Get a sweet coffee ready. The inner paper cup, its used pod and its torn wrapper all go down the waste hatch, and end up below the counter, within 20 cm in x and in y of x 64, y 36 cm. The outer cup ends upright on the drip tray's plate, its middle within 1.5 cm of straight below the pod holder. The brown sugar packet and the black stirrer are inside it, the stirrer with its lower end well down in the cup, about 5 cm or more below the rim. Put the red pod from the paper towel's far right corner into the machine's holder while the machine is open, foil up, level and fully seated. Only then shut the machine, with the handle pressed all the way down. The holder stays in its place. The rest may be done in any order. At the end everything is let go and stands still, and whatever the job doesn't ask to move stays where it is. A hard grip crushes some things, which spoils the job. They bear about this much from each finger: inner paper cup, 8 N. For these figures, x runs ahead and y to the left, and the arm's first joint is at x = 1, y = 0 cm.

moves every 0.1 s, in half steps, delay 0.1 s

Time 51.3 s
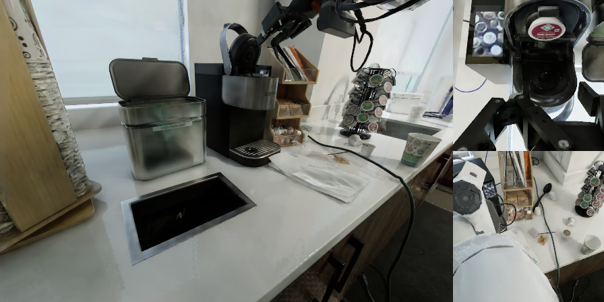C525 R527483396449557564422500437060e632429272

R511484510478510482500
R508506513485508490500
R508520513489506492500
R506518513491506493500
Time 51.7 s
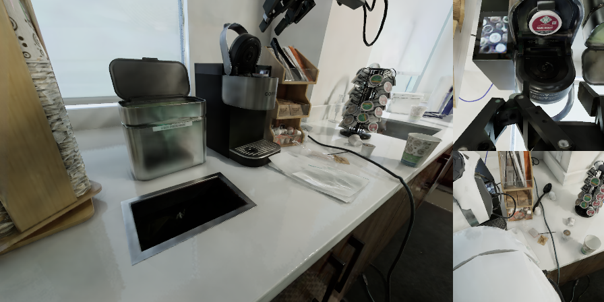C525 R528478395454566560421500439060e633429270

R504516511491506495500
R502510510493504495500
R501506508494504497500
R499502504
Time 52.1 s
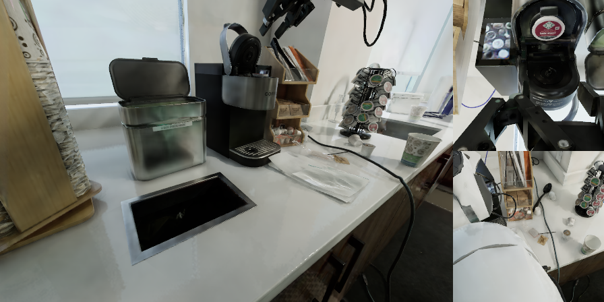C525 R529480396457569558419500441060e632429271

hold
hold
hold
hold
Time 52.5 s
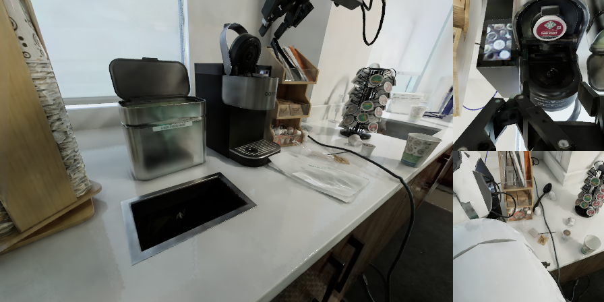C525 R529480397458570558419500441060e632429272

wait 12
R488458514496492497460
R471414530493486495460
R445388556491482493460
R421380581491480495460
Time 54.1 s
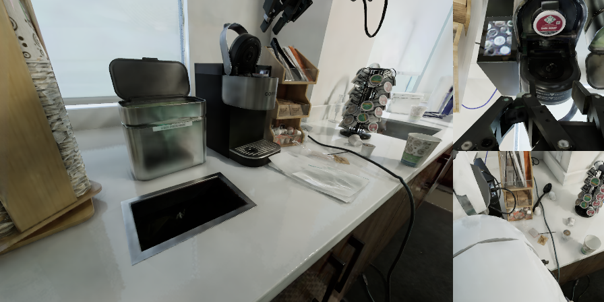C525 R528474398459571556420501440042e631430273

R404418596492482497463
R396460607494486501472
R394490609496488501482
R413502592498492500491
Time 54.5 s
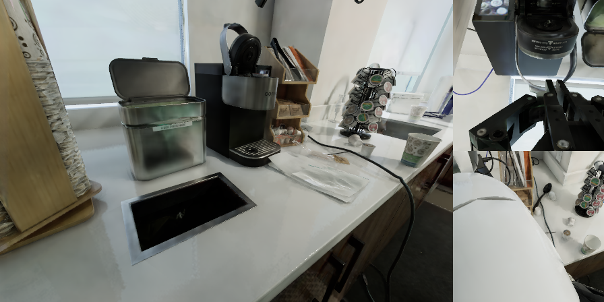C525 R520460406457574552423500436004e625433284

R417502588498492500500
R418498586
R415494592
R425496579
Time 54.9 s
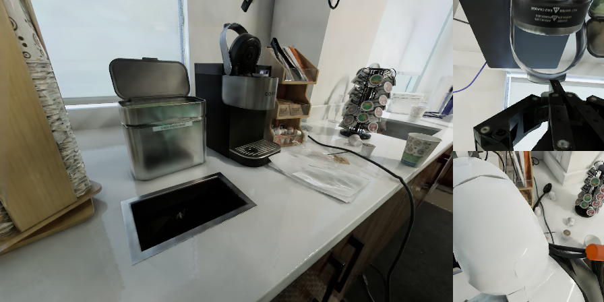C525 R511460417456575550424499435000e616441298

R425518579
R427540578
R442536560
R457548540
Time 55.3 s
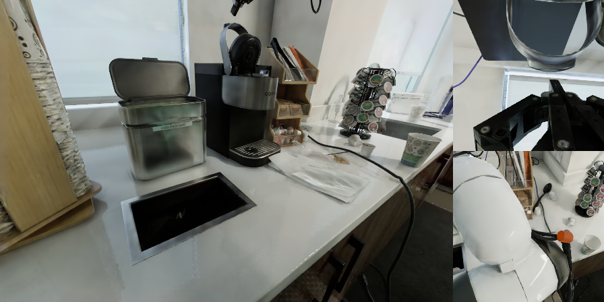C525 R502463427456575549425499434000e608451309

R477558519
R502542490501498496500
R521528467495498491500
R547518443485498481500
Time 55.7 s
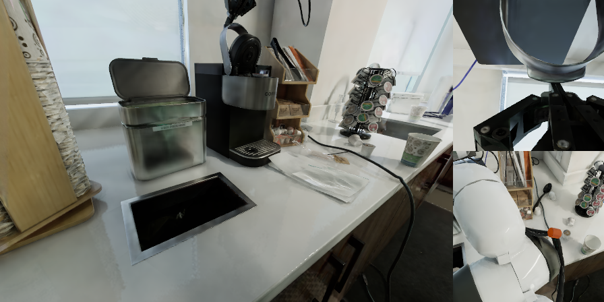C525 R500468429456575549425499434000e605455311

R565518423474498474500
R577530409465498466500
R582542405459498463500
R562546427464498470500
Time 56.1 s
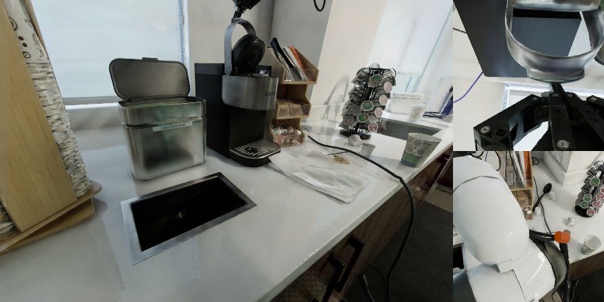C525 R508467420464584542425501434000e607451308

R555544434468498475500
R551538435471498477500
R539530445476498484500
R540528439480496487500
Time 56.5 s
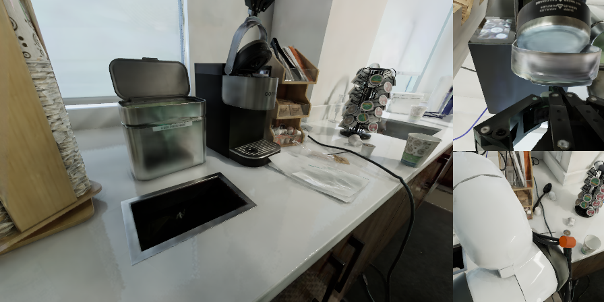C525 R518472410477593528424502435000e609449307

R545528434483496491500
R540528439487496494500
R549542435489496494500
R553554431492496497500
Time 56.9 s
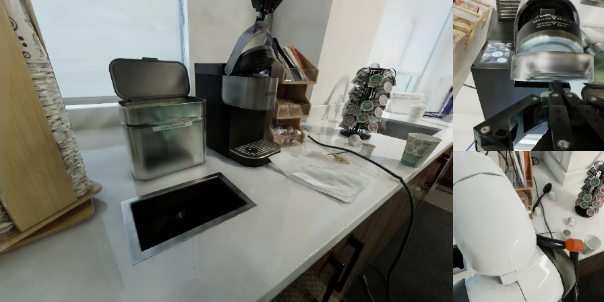C525 R523474403482596522424501435000e611445303

R545554442494496499500
R545566444
R543576446
R535568457501496504500
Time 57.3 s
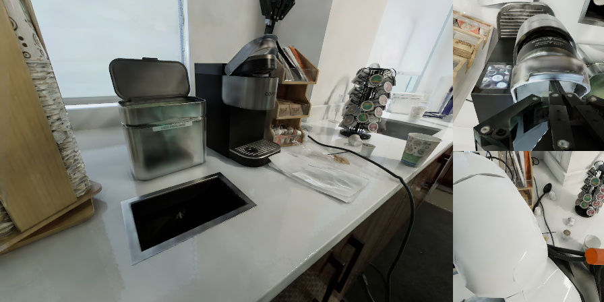C525 R529481396485597519424501435000e617439296

R532572463501496504500
R525568468501496506500
R518554476501494506500
R513550484501494506500
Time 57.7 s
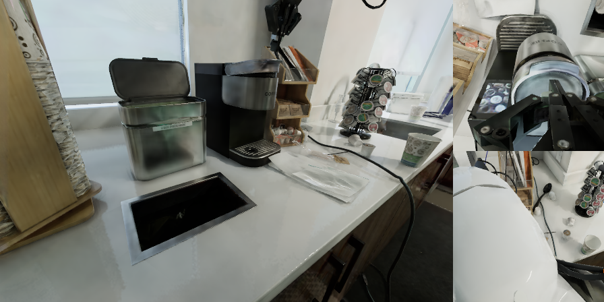C525 R534490391486597519424502435000e622435289

R507544491501494506500
R503542494501494508500
R500532498501496508500
R498526500501496508500
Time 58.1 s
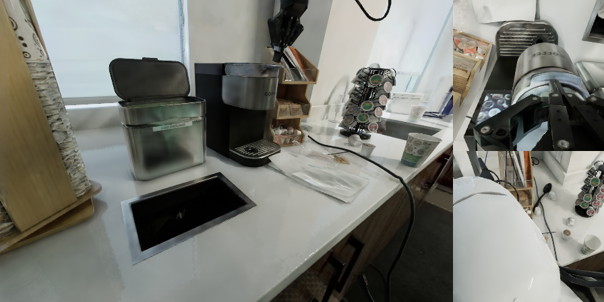C525 R535496389486597519424502435000e623434287

R498522500501496506500
R498526500501494506500
R498532500499494506500
R498538498499494506500
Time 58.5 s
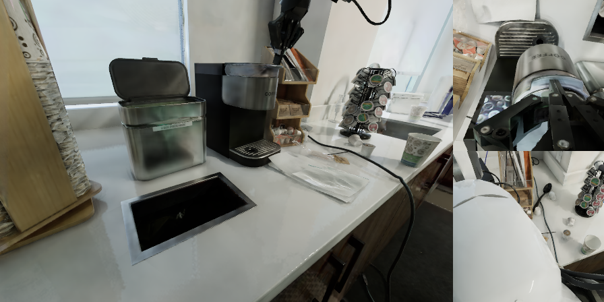C525 R536497389485597520424502435000e624433286

R498542498499496504500
R498542498497496504500
R498542498497496504500
R498542498497496504500
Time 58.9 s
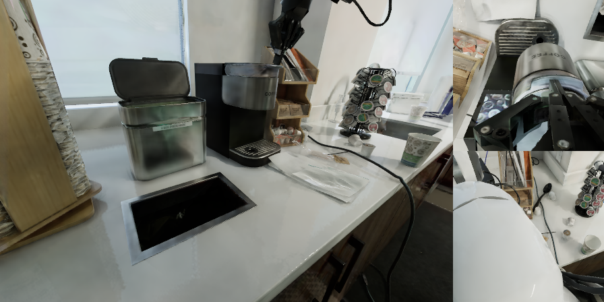C525 R536497389484597521424502435000e625433285

R498542498495496503500
R498542498495496503500
R498542498495496503500
R498542498496496501500
R498542498496496501500
R498542498496496501500
R498542498496496501500
R522504489496496501540
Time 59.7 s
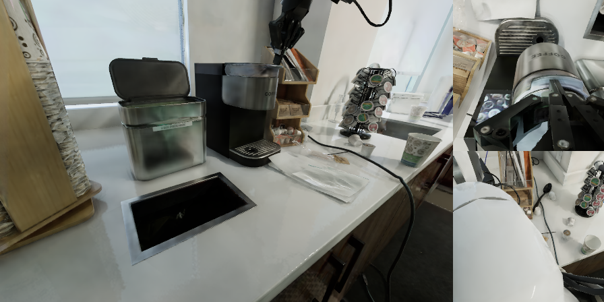C525 R536497389484596521424502435000e625433285

R544464480496496501540
R573468485502502498540
R591474490509506495540
R592492494511508494540
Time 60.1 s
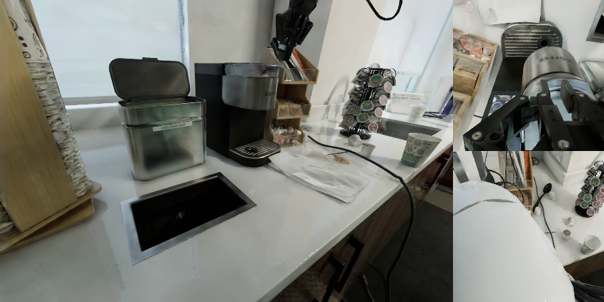C525 R541493389486596522423503436025e627432282

R593518500516512490531
R588538508518514489522
R585548515522518489513
R580558517520518491500
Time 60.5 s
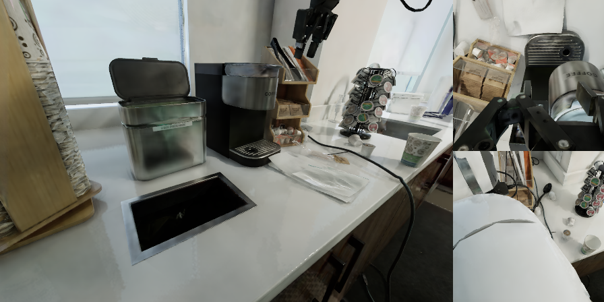C525 R557495390495595530419514443061e632430275

R578562516519520495500
R577562514519520497500
R575566514518522501500
R571570511518522503500
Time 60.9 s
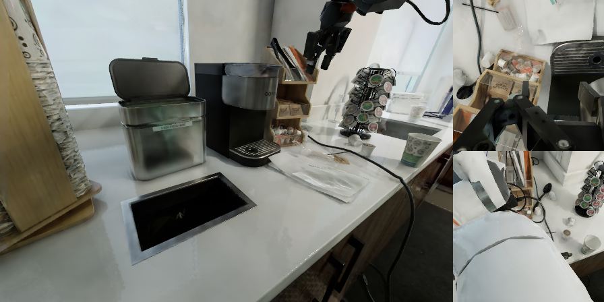C525 R568503393503593537414521453061e634429271

R569572509515522504500
R546552503511514506500
R542554503511514508500
R544556505511516508500
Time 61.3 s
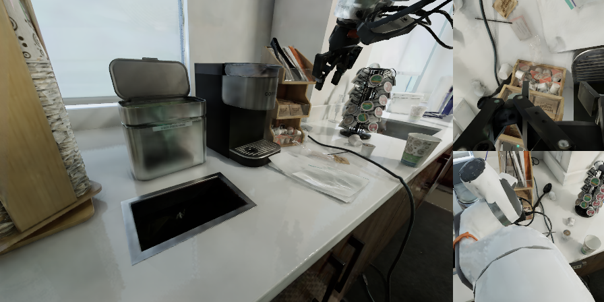C525 R578512394508591542410524464061e636429269

R552566506513520508500
R556576507513522510500
R554582506512524512500
R552582506510524514500
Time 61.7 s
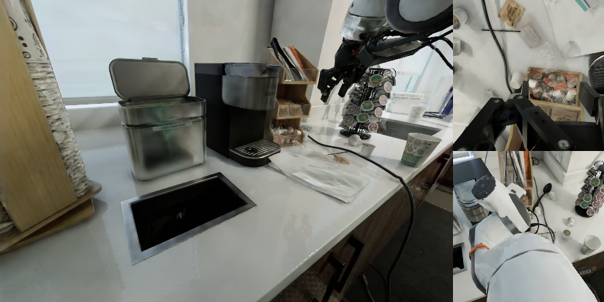C525 R586522395511589545406524476061e636429269

R547586507510524516500
R545588509508522515500
R543592511507522517500
R541592510507522517500
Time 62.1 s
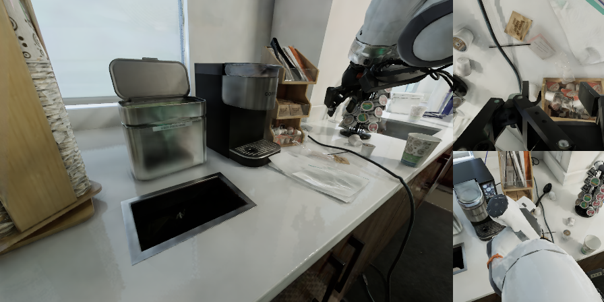C525 R595533396513587548403520490061e636429271

R541594510507524517500
R539594510507524517500
R539594510507524519500
R537594512507522519500
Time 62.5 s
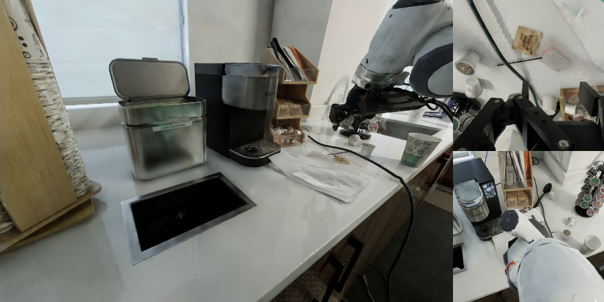C525 R603546397515586549401515504061e636430277

R535590511505520519500
R521570509503514517500
R513560508501512516500
R509550509502512514500
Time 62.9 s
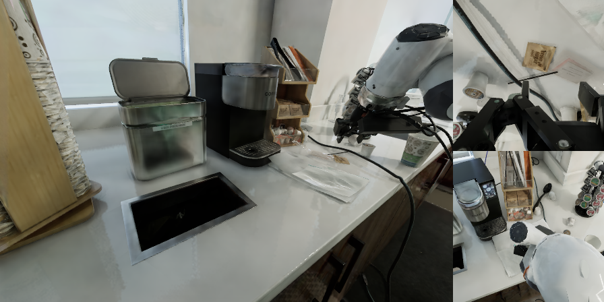C525 R610557397515585551402509515061e636431285

R506544511502510512500
R504542515502508510500
R501538516502506510500
R498534516502504510500
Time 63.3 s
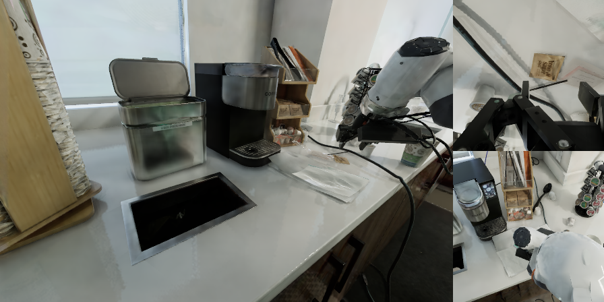C525 R614563397516585551403506522061e637433288

R496530515500502510500
R496528514500502510500
R496528514500502510500
R496526512500502510500
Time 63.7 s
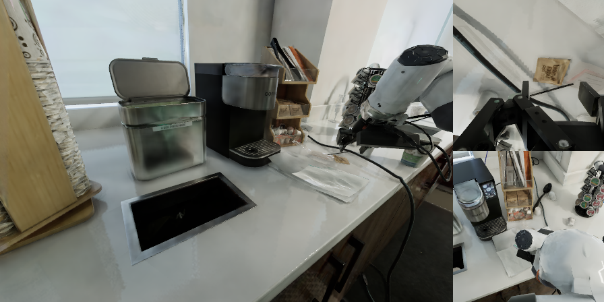C525 R615566397517584552403504525061e637434291

R492522511499500508500
R488518510499498508500
R486514510499498508500
R486512510499496508500
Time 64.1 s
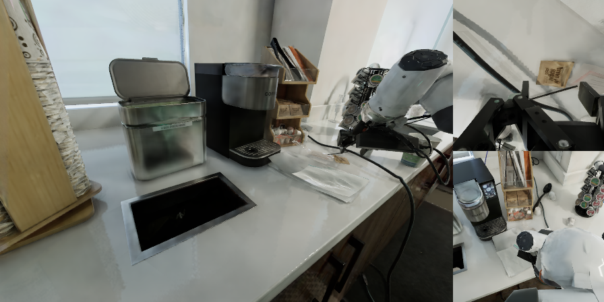C525 R616567398517584552404503527061e637434293

R487512508497496508500
R487512508497496506500
R491510507497496504500
R493508505
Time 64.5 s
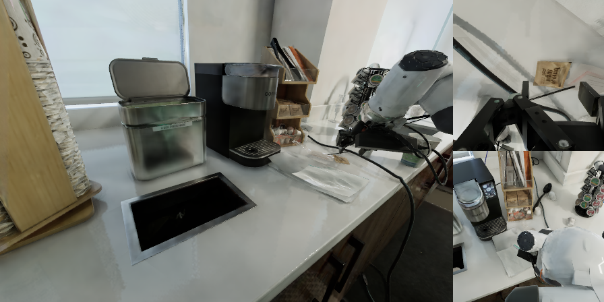C525 R615568398515584552404501526061e637435294

R495504503
hold
hold
hold
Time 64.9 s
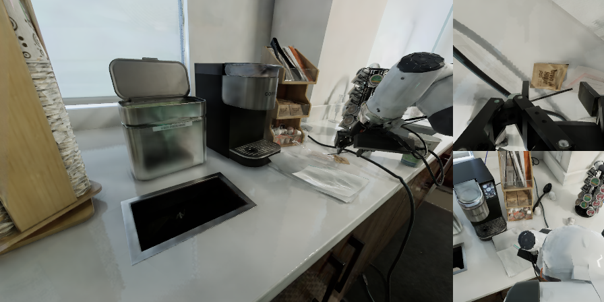C525 R614569399513585551403500525061e637435296

hold
hold
hold
hold
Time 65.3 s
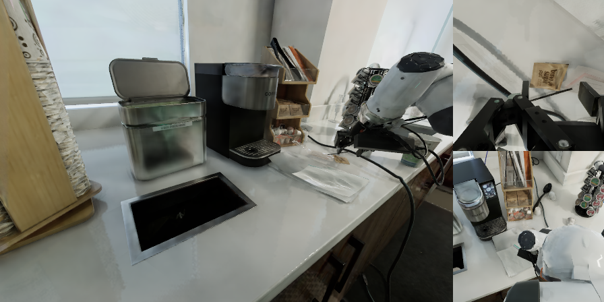C525 R614569399513585551403500525061e637435296

hold
hold
hold
hold
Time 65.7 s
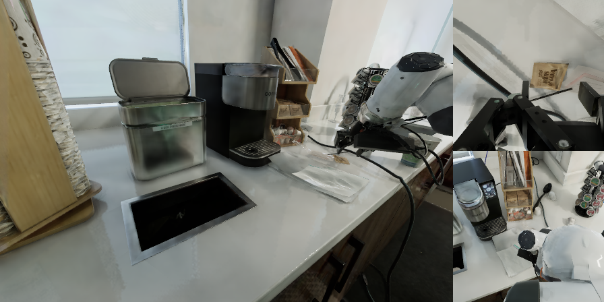C525 R614569399513585551403500525061e637435296

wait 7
R501500496
hold
hold
hold
hold
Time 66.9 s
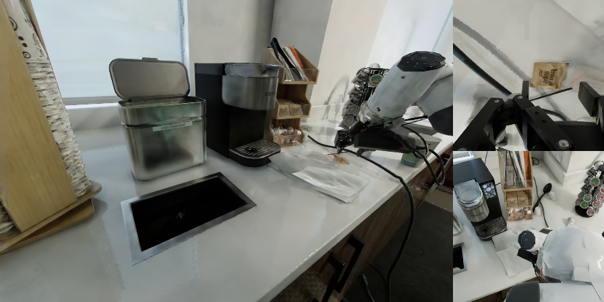C525 R614569399513585551403500525061e637435295

hold
R502518512
R505532523500502500500
R505542531
R502548539
R498548540
R496546538
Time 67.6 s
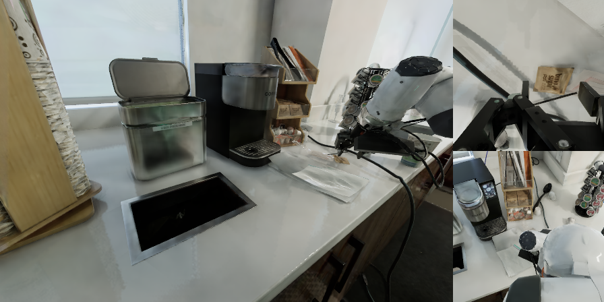C525 R616572399514585550403501525061e637436298

R495542534
R495532530
R494528527
R494524525
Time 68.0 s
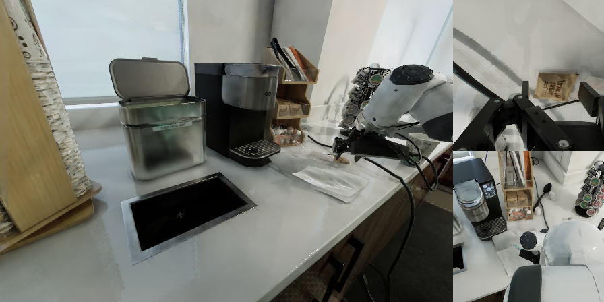C525 R616576401514585550403501525061e636438302

R494524525
R494524523
R494526523
R494526523
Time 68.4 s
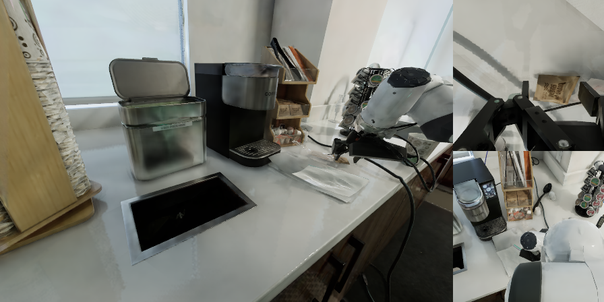C525 R616577402515585550403501526061e636439304

R493524521
R493520521
R493518521
R493516519
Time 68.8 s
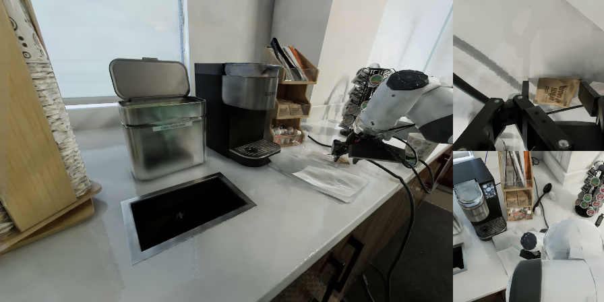C525 R616578402515585550403502526061e636440305

R493514519
R493514517
R494512511
R495510505
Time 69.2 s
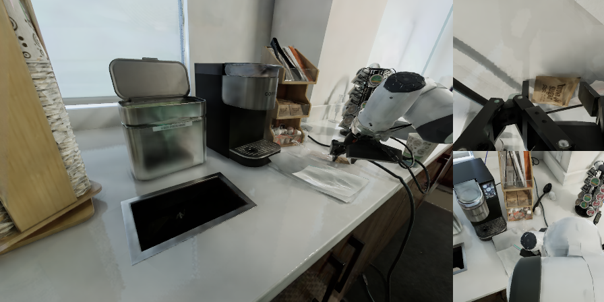C525 R616579405514584552403501526061e636441307

R498510498
R499510494
R499510492
R499510492
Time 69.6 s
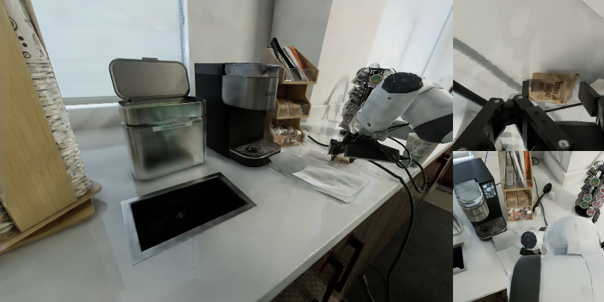C525 R615579406514584552403500526061e635442307

R499510492498502502472
R499510492498500502472
R502510490498500500475
R502508486496500499484
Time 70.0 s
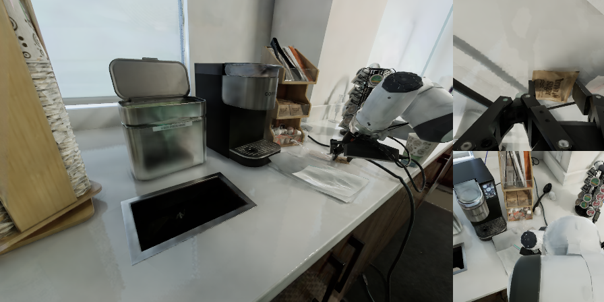C525 R615578407514584552403500526047e635442307

R500508484496500499488
R500508484496502501488
R500508484496502501489
R500510484
R500508484
R500508484
R500508484
R500508484
R500508484
R500508484
R500510484
R500508484
R500510484
R500508484
R500508484
R499476482496500499490
R497444477
R508426475489490494490
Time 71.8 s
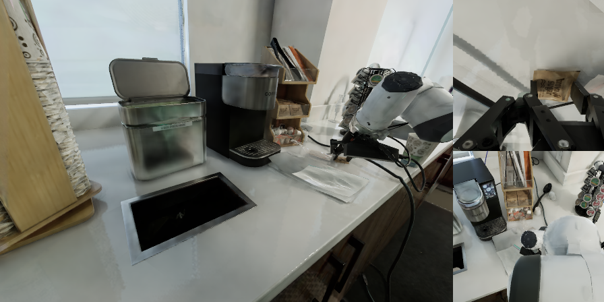C525 R615578407514584552404500527044e636441307

R514424474489488492490
R529416470484480487490
R530432466486482488490
R544434464480476483490
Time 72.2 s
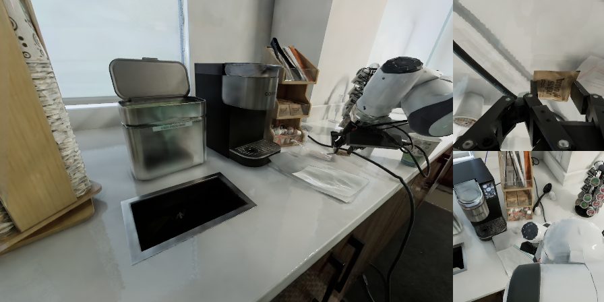C525 R615570408513587548402503521044e636438302

R557436462475470476490
R565434462470466471490
R565432460466464470490
R563432457464462470490
